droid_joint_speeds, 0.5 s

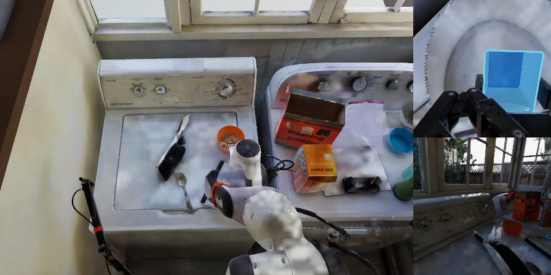R joints 9 1 9 -144 1 146 -47, 437 142 64, -2 1 -100, -89 45 2, 59. Camera 16 155 1239, 46 11 -88, 24 -97 0

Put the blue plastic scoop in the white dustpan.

[0.00, 0.05, -0.01, -0.01, -0.01, 0.06, 0.01, 0.78]
